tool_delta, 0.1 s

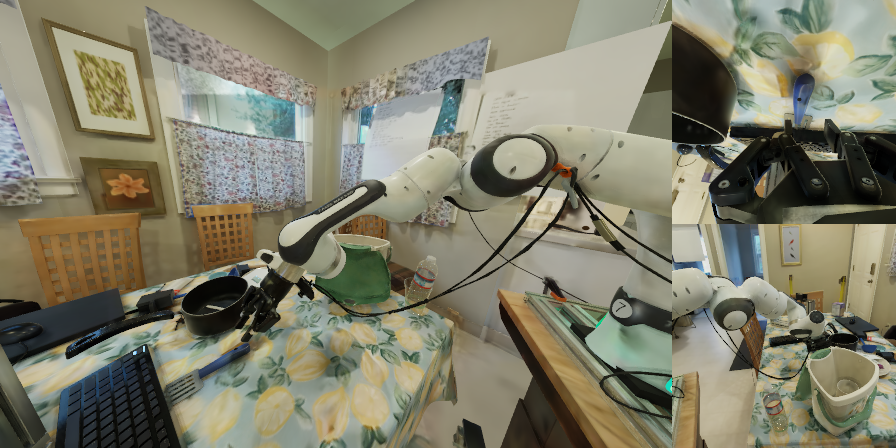R -222 399 395, -54 75 -37, 69 14 -71, 42. Camera 477, 1 26 97, 100 -4 0

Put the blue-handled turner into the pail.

R513498529502499499499
